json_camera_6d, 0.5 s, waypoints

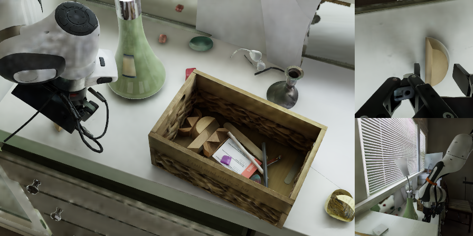R -250 -16 1054, -26 43 87, -82 -56 4, 50. Camera 879, 0 -58 -82
{"arm": {"position": [-0.250, -0.016, 1.054], "rotation": [-0.505, 0.705, -0.497, -0.824, -0.565, 0.036], "gripper": 0.050}}

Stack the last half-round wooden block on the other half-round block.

{"arm": {"position": [-0.215, -0.048, 0.985], "rotation": [-0.508, 0.703, -0.498, -0.824, -0.565, 0.044], "gripper": 0.040}}
